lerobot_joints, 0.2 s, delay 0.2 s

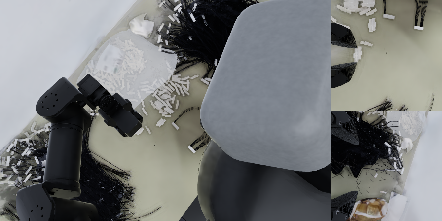R joints 27 -24 -46 -146 33 71 97, 264 -447 245, 52 20 -83, 37 -93 0, 92. L joints -53 28 -79 -71 -19 -51 -89, 285 103 28, -42 4 -90, 10 99 0, 28. Camera 145 116 937, 11 -13 -99, -78 -62 0
{"right_j1.pos": 27.4, "right_j2.pos": -24.4, "right_j3.pos": -45.8, "right_j4.pos": -146.5, "right_j5.pos": 32.7, "right_j6.pos": 71.3, "right_j7.pos": 97.2, "right_grip.pos": 100, "left_j1.pos": -52.7, "left_j2.pos": 27.7, "left_j3.pos": -79.0, "left_j4.pos": -71.0, "left_j5.pos": -18.6, "left_j6.pos": -51.1, "left_j7.pos": -88.5, "left_grip.pos": 30}

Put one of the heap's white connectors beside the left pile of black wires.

{"right_j1.pos": 27.4, "right_j2.pos": -24.4, "right_j3.pos": -45.8, "right_j4.pos": -146.5, "right_j5.pos": 32.7, "right_j6.pos": 71.3, "right_j7.pos": 97.2, "right_grip.pos": 100, "left_j1.pos": -54.7, "left_j2.pos": 28.3, "left_j3.pos": -81.6, "left_j4.pos": -72.1, "left_j5.pos": -17.6, "left_j6.pos": -50.2, "left_j7.pos": -87.3, "left_grip.pos": 21}
